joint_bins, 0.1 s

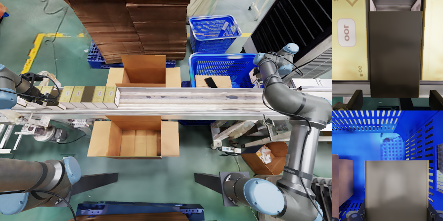R joints -109 -166 -32 -66 93 -19, 826 -882 -102, 14 0 -99, 0 -100 0, 68. L joints -60 -94 -122 -54 91 30, 450 589 94, 0 0 -100, 0 -100 0, 87. Camera 102 -91 816, 39 -1 -92, 0 -100 1

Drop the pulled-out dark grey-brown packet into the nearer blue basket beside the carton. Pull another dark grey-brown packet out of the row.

128 128 128 128 128 128 144 128 128 128 128 128 128 254
